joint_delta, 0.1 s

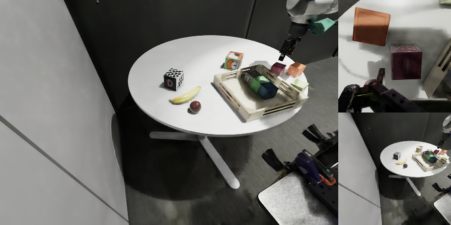R joints -21 38 -5 -99 6 136 -43, 599 -294 103, 0 2 -100, -25 97 2, 85. Camera 146 532 534, 65 -26 -71, -43 -90 -7

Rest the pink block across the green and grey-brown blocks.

R504522497529489493496501
